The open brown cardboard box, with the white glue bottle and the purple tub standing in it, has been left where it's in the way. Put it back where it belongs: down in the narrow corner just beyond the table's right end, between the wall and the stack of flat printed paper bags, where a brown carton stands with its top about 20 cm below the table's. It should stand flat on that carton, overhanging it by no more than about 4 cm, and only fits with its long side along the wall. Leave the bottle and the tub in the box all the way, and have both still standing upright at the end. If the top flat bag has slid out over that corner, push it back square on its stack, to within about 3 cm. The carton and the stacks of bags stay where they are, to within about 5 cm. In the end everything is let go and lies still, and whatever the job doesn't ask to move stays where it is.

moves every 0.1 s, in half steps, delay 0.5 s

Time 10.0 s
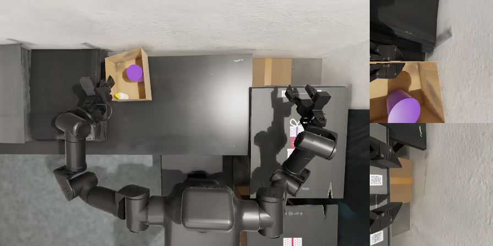C595 R627758278500571571600500501081e606737164 L394758287494580560600500509003e382707168

L500492503
L500492503
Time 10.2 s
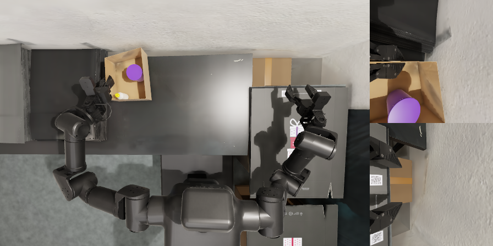C595 R627758278500571571600500501081e606737164 L394757287494579560600500509003e382707168

L502496501
hold
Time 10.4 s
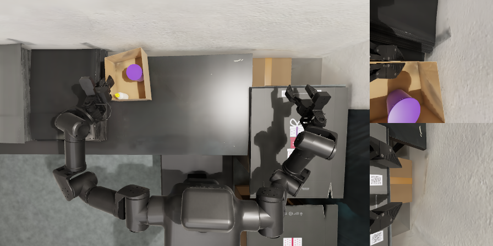C595 R627758278500571571600500501081e606737164 L394757287494579561600500509003e382707168

hold
hold
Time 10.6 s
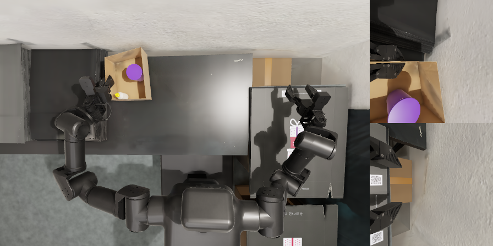C595 R627758278500571571600500501081e606737164 L394756287494579561600500509003e382707168

L504500501
L512500501
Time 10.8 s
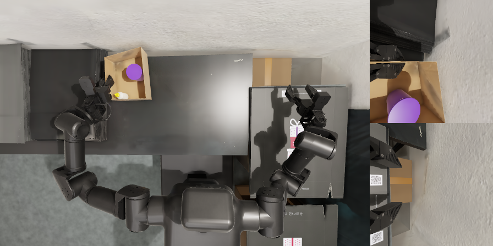C595 R627758278500571571600500501081e606737164 L394756287494579561600500509003e382707168

L526502501500502500498
L539502501
L553502501501506498498
L562502502501506498498
L570504501498506499498
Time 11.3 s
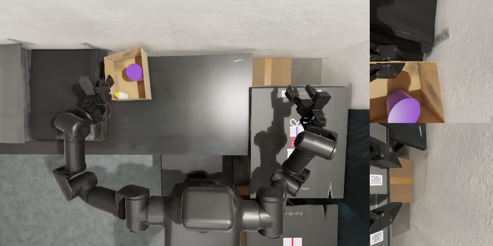C595 R627758278500571571600500501081e606737164 L394756287494579561600500510003e382707168

L576502503498506499498
L576502503500508500498
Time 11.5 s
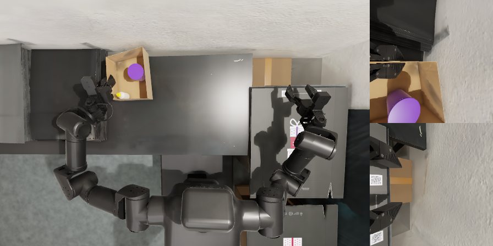C595 R627758278500571571600500501081e606737164 L397756287494579561600501509003e382708169

L576502503501508498498
L576504500500506500498
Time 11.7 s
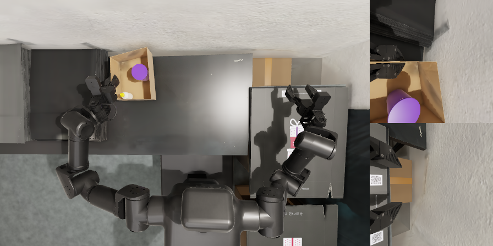C595 R627758278500571571600500501081e606737164 L402756287495579562600500508003e383710170

L578504501500506500498
L578502504501508498498
